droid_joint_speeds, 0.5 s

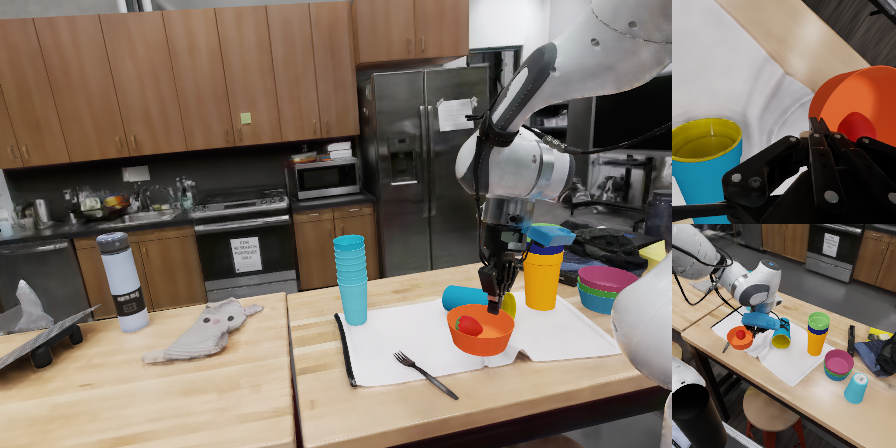R joints -5 -13 -4 -150 15 129 -46, 385 -14 113, -10 23 -97, -45 86 25, 3. Camera -207 435 494, 94 -23 -25, -27 -96 -10

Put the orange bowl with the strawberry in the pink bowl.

[-0.15, 0.04, -0.18, 0.16, -0.10, -0.16, -0.16, 1.00]
